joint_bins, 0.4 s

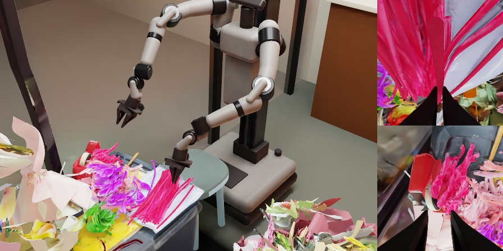R joints -90 25 -113 -65 -63 -19 -21, 557 -229 184, 55 -18 -81, -15 94 -31, 25. L joints -50 23 -62 -68 -67 -11 -53, 595 126 88, 46 14 -87, -44 90 -8, 6. Camera 1562 1064 1277, -62 -55 -56, -67 75 0

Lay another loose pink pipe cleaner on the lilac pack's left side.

128 128 128 128 128 128 128 74 125 132 126 136 118 114 139 0
